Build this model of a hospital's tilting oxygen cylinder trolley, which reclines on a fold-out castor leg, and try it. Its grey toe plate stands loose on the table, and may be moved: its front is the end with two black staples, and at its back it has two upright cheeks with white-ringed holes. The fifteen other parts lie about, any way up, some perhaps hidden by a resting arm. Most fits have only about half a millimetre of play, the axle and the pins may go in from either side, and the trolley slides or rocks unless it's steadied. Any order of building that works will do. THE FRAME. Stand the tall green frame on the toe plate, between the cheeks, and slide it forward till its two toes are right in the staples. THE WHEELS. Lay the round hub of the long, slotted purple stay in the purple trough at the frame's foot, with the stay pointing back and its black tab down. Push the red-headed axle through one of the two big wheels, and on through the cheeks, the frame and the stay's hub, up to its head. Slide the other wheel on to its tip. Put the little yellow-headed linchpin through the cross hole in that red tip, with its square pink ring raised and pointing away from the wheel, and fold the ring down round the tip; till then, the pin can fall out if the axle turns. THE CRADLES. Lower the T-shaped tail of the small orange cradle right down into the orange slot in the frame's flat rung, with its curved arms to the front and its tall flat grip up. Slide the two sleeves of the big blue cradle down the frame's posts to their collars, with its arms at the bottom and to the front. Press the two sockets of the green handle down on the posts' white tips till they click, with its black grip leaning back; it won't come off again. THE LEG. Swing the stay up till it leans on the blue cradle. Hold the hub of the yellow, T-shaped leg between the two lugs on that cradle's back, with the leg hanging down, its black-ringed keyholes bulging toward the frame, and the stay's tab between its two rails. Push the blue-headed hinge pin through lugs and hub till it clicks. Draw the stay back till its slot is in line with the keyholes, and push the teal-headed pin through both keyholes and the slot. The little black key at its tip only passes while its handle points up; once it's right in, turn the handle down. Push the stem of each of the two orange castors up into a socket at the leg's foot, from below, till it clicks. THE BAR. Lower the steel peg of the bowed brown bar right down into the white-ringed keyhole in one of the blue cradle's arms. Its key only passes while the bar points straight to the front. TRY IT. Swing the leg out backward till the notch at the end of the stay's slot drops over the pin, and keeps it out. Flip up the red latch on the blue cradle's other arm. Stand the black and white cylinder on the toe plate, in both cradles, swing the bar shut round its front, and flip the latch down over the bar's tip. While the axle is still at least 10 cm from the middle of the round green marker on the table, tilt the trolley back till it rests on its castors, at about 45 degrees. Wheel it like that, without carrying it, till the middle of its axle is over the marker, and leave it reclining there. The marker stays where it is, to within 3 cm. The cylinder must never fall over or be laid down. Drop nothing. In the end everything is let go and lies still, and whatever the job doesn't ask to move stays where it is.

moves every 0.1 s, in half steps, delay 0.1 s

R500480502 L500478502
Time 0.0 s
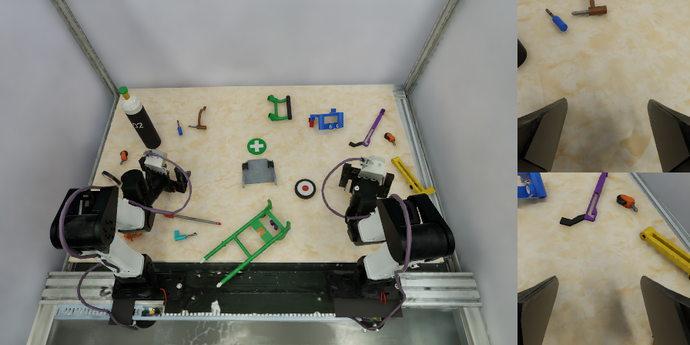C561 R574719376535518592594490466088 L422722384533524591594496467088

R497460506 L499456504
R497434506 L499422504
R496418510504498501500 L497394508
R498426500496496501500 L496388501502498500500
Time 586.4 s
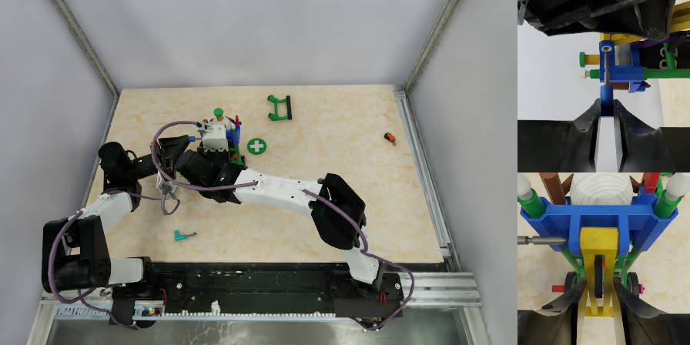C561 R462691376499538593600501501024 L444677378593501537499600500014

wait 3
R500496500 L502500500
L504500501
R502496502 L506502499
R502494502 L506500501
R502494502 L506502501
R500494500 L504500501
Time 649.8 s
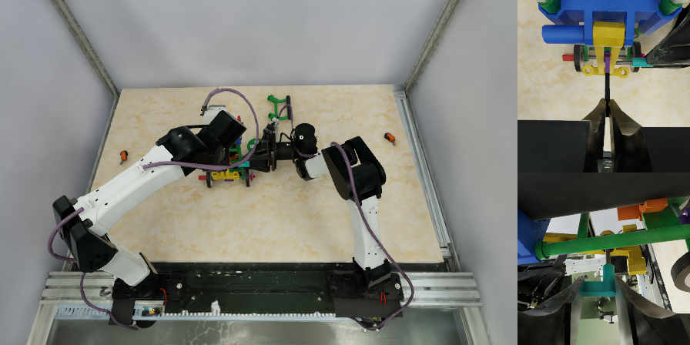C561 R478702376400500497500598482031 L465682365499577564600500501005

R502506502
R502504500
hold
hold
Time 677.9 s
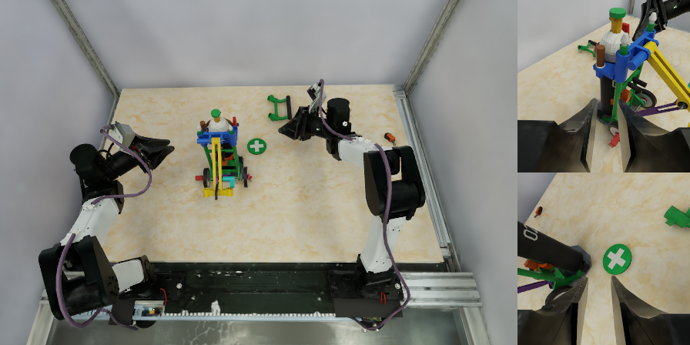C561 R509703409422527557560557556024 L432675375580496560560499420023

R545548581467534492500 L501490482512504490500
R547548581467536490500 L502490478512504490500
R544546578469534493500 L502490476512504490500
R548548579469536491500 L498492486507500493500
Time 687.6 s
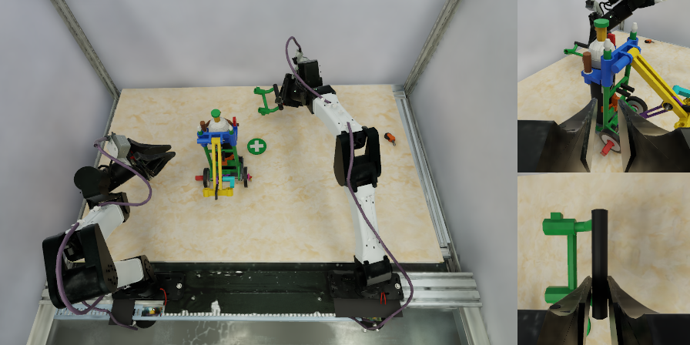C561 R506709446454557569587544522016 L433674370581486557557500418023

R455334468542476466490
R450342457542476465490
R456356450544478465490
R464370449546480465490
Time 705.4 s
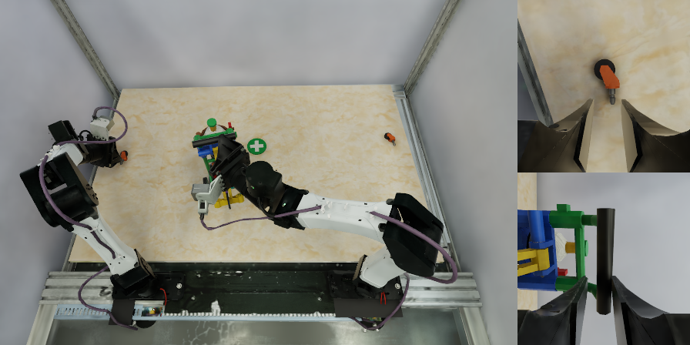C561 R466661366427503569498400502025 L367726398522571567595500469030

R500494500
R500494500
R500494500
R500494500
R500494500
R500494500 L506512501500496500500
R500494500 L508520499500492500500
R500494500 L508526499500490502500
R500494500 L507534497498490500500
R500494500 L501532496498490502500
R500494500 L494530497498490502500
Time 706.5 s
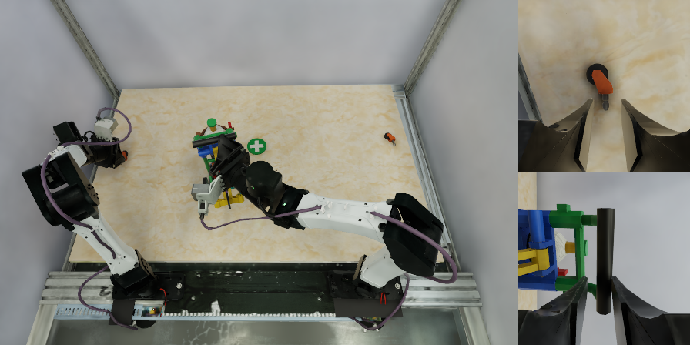C561 R466661366427503569498400502025 L369728399522571567595500469030

R500494500 L495534495496490501500
R500494500 L495536495496490501500
R500494500 L495534493496490501500
R500496500 L495528491496492501500
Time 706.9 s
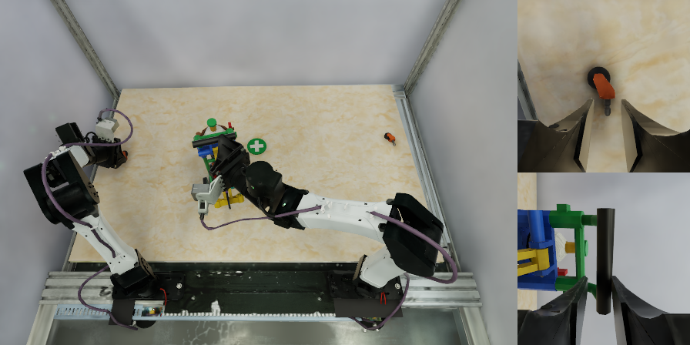C561 R466661366427503569498400502025 L369730400521570568595500470030

R500494500 L495520491496492501500
R500494500 L495516491496492501500
R500496500 L495516491496492501500
R500496500 L495516491496492501500
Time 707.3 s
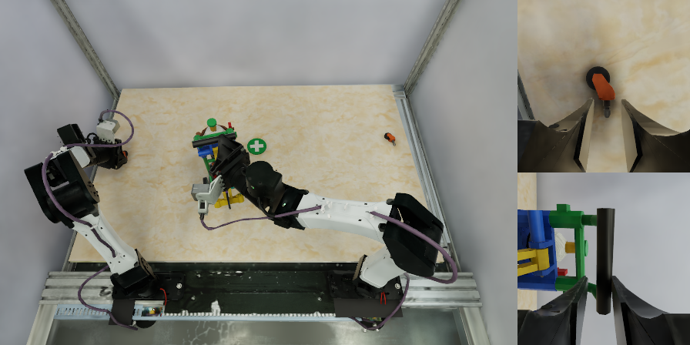C561 R466661366427503569498400502024 L369732400521571568595500470030

R500496500 L495514491496492501500
R500496500 L497512493498494502500
R500496500 L498506498
R500496500
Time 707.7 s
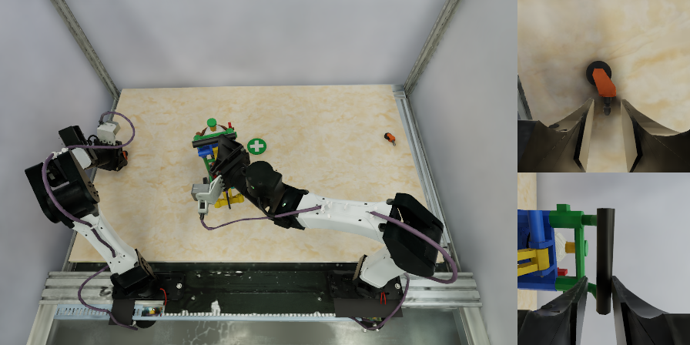C561 R466661366427503569498400502024 L368734399518572567596500474030

R500496500
R498496500
R500496500
R500496500
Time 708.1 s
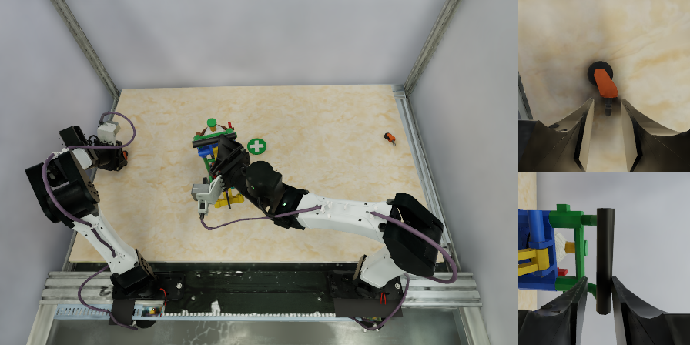C561 R466661366427503569498400502024 L368734399518572567597501474030

L502498498500502500470
L502498498500502500470
R498496498 L500498498500502500481
L500498498500502500494
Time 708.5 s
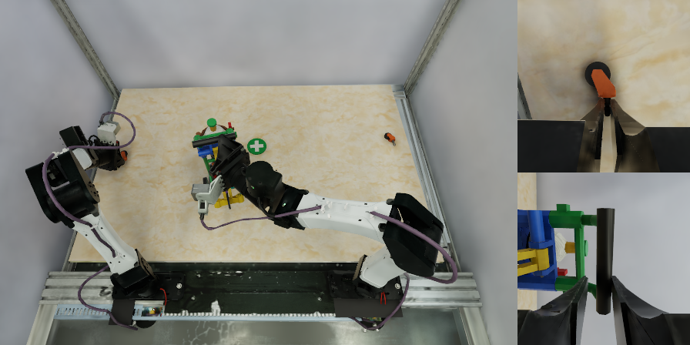C561 R466661366427503569498400502024 L368734399518572567597500474007

L500498498500502500494
R502496502 L500498498500500500494
R502496502 L498486498
L498474500
L498460500
L500446500
L500434500
L497422506
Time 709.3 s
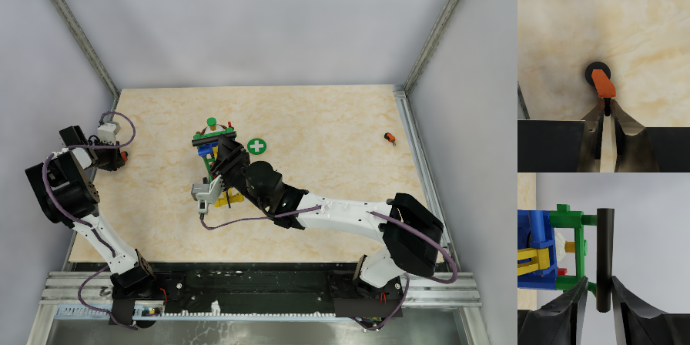C561 R466661366427503569498400502024 L369733398519573566597498474007

L492426513507500505494
L491434515509500506494
L491448515507500505494
L492456513507500505494
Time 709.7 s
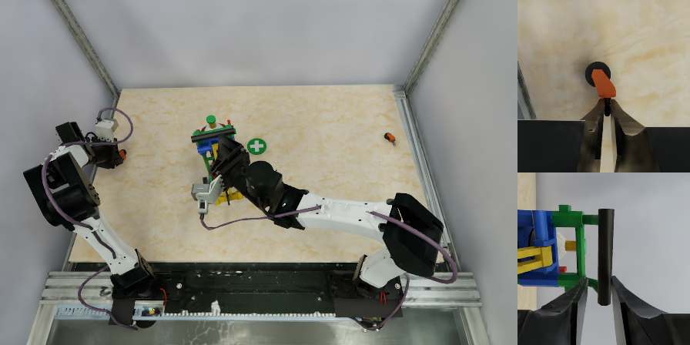C561 R466661366427503569498400502024 L369729397519574565596497474007

L491456515507500505494
L489456516509500506494
L489458516509500506494
L492468511507500505494
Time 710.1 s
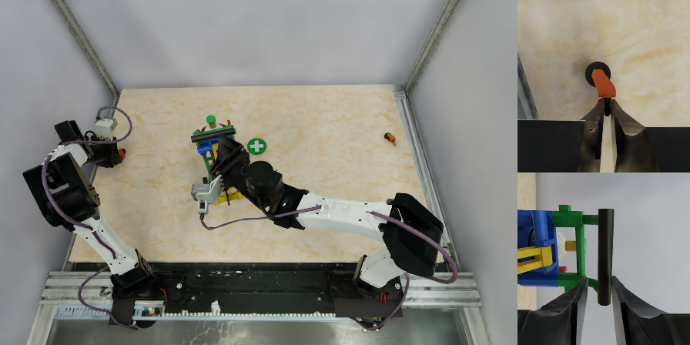C561 R466661366427503569498400502024 L369727398519573565597498474007

L497486506
hold
L500510498
L500510498
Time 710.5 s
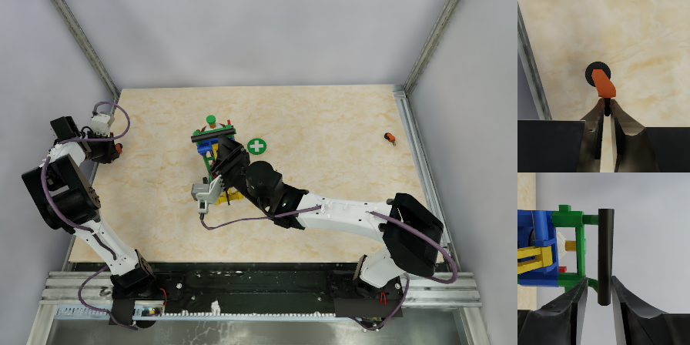C561 R466660366427502569498400502024 L368723400517571568597501474007

L500508498
L500508498
L500508498
L500508498
L500508498
L500508498
L500508498
R515500484497502504500 L519490497498498498494
R527502470495504507500 L537472498497496495494
R551504464487508514500 L558452495497494491494
R565518462481512517500 L572432492498494489494
R560530471479514517500 L564426492500492490494
R559540486475516516500 L563424488500492488494
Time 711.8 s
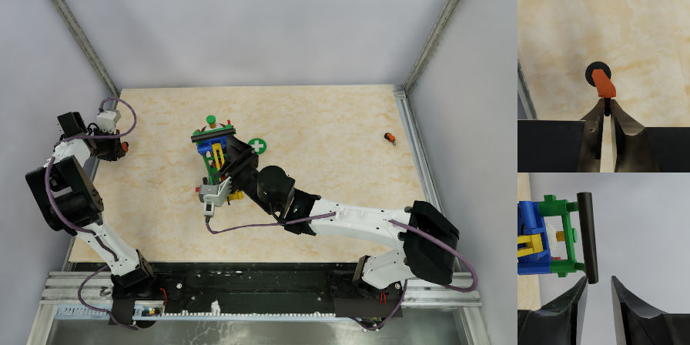C561 R473656361429497570508400504024 L376719400519573566596499473007

R556548495473516516500 L563430486498494486494
R559550500471516515500 L569428485496496485494
R544548501478514511500 L552438490500496490494
R546546504478514511500 L552430490502498490494
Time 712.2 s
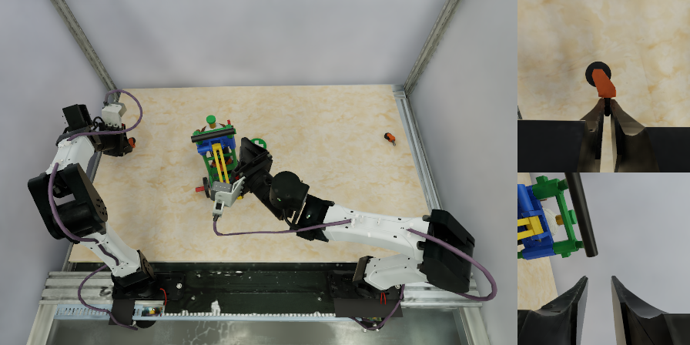C561 R481656360433496574520403512024 L385711398523573565596494473007

R546550506476516512500 L555428487502498488494
R554554507473516514500 L566422483500500486494
R545548508478514511500 L555432489502500488494
R547548508476514510500 L556428483502502488494
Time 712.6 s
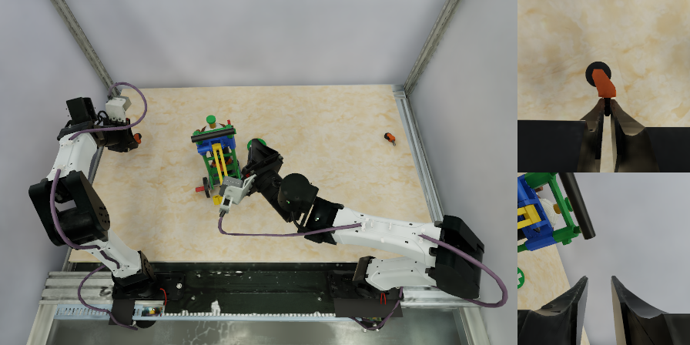C561 R488656360438495578532407519024 L394702397527572564595490471007

R547550508474516512500 L559430477500502486494
R556556507471516513500 L570424471499504484494
R544554505476514508500 L561434478500504486494
R546556506476514508500 L561432472500504486494
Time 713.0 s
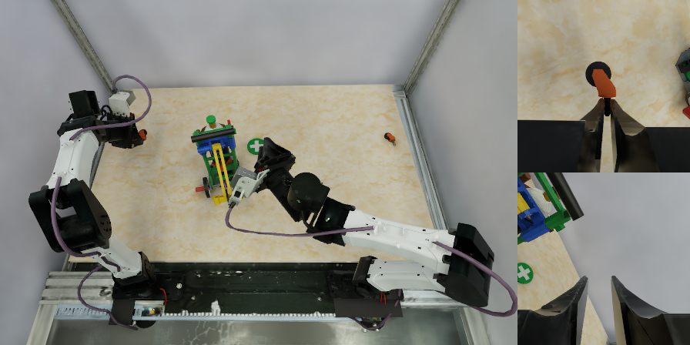C561 R494656360442495581542412524024 L400696394530572563594487469007

R543558507474514510500 L562434466501504484494
R553562509472516511500 L572428457499504482494
R541556507477514506500 L560436467501504484494
R542554505474514508500 L559432463501504484494
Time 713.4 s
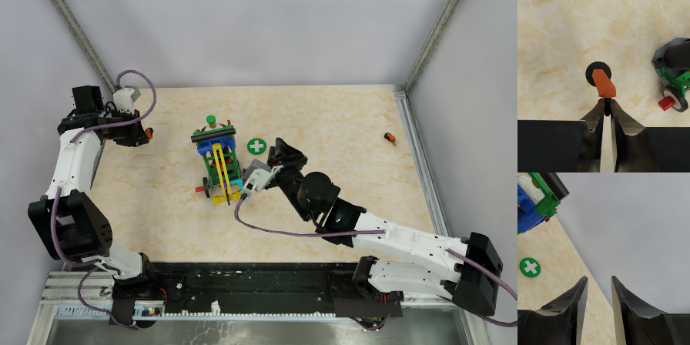C561 R502656361448496585553420529024 L409687390535571561593483467007

R542558505472512510500 L560434459499504484494
R552562507470514511500 L571434449497506481494
R540556505476512508500 L558442459499506484494
R538556504474512508500 L557440453499506484494
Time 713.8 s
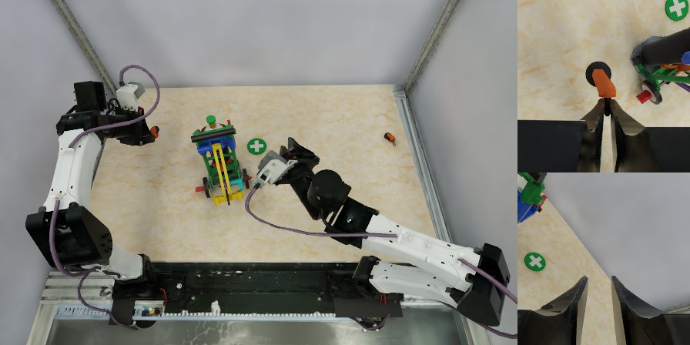C561 R508656361452498588561428531024 L416681385539570560591480465007

R536562504472512508500 L555440448497506483494
R547566508468514511500 L565436440495506483494
R537556506474510508500 L555446450497506483494
R538552504474510510500 L552444444499506484494
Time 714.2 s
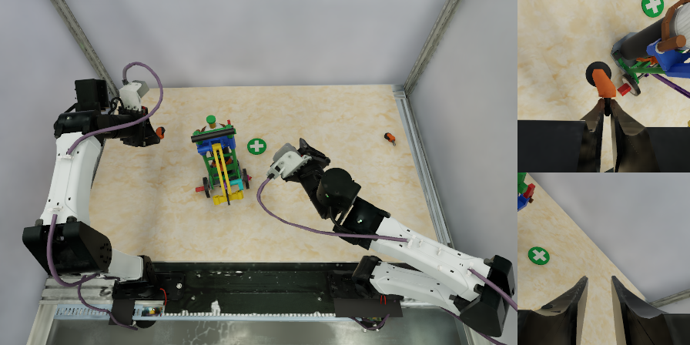C561 R516658362459501591571438533024 L424673378544569557589476461007

R534554504474508510500 L549446437497504483494
R540554505471510513500 L559442429493506483494
R528546503476506508500 L550448443497506483494
R522544502476504508500 L547450439497506483494
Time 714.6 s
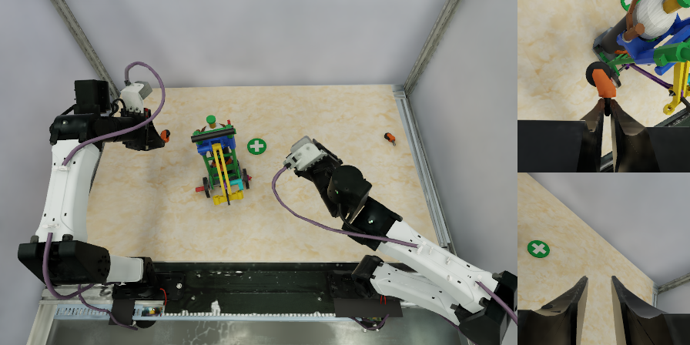C561 R523660363465505593579447532024 L430667371548568555587472459007

R516542501478504509500 L544456432493506483494
R524538504476506510500 L550452421491508482494
R518528503483504507500 L541456438494506485494
R499524494488494498516 L540456432494506485494
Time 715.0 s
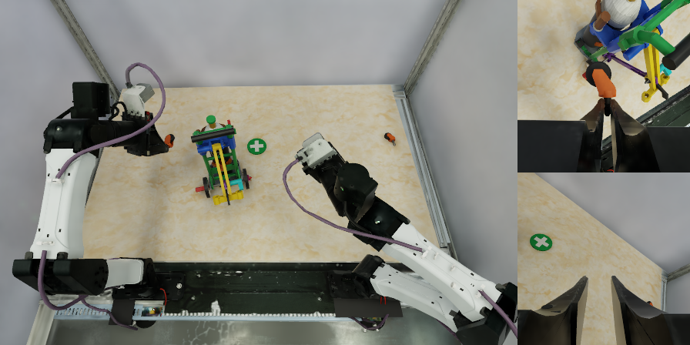C561 R527662363468510594583455533024 L435661362553567552584468456007

R480524485492486487516 L539458425490506484494
R469528479495480479512 L545456414489508482494
R472526483495482479500 L536462433492506485494
R471524479498478475500 L545464435491512482494
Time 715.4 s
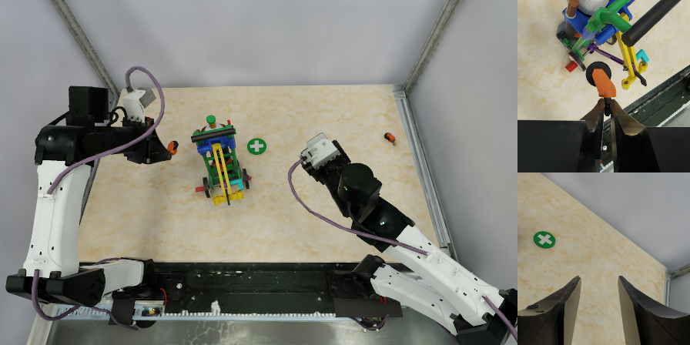C561 R526663361463511592580453538039 L439656353557566549581464454007

R469524477501476472500 L555464436489516480494
R466522472501474468500 L565464436488520478494
R461522469504470466500 L579470454486526475494
R461524467504470462500 L589474474486530475494
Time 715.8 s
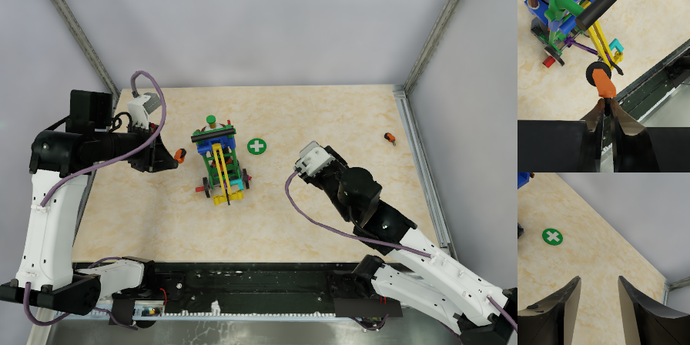C561 R522663357454513588571446545039 L447653345565564541574458448007

R466524472504472464500 L586480492488530476494
R466522470504472464500 L593490503486532477494
R466522470506472464500 L596494510488532478494
R466522470506472464500 L596492508491532478494
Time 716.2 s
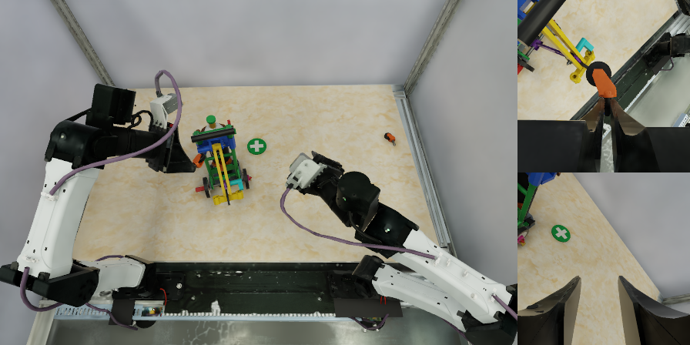C561 R518663353446516582558436551039 L459653343574562525562449441007

R465522468506470464500 L597498504493534479494
R465522468506470463500 L595504500495536481494
R466522470506472464500 L590506497497534483494
R465524468506470464500 L589520491496536487494
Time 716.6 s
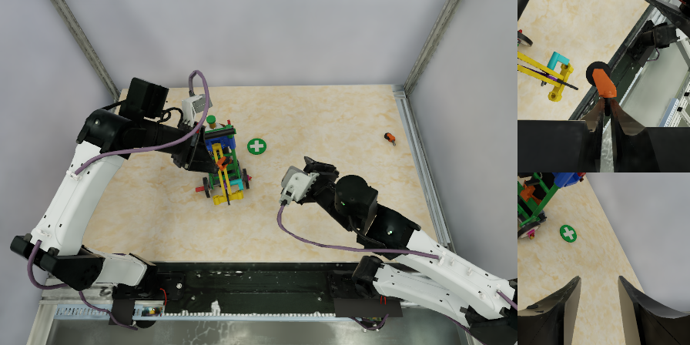C561 R515663349438520576545429555039 L470656343580560510551444435007

R465526470506470463500 L585528488495536491494
R465528470504472462500 L582532483497538491494
R461528467507468461500 L577544489501534496494
R463530467507470461500 L570546493505530497494
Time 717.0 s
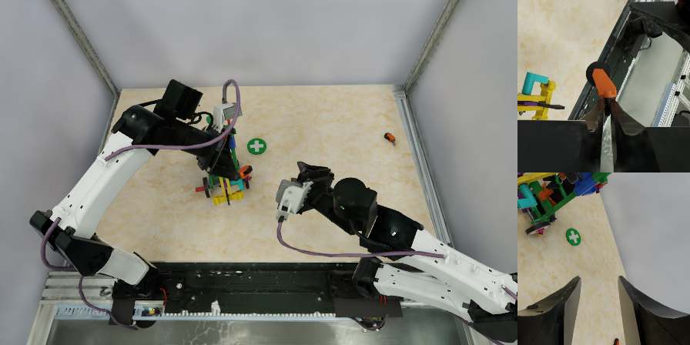C561 R511662344431524569530423556039 L482662341580560495539441430007

R464534472506472463500 L559544498507524497494
R464536474506472463500 L548544504509518497494
R463536478506472464500 L537544508508512499494
R465534480506474466500 L531544511506508501494
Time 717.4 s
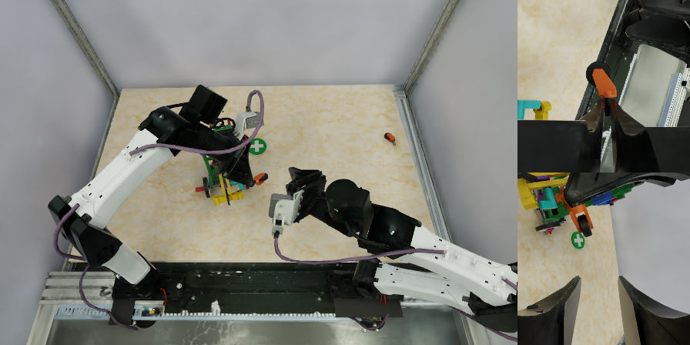C561 R507663340427530561512418556039 L490667339579560487531443424007

R468532483505476470500 L526540513506504501494
R472534487504480474500 L518532511
R473532491504482478500 L513526508
R472530495503484480500 L509518508
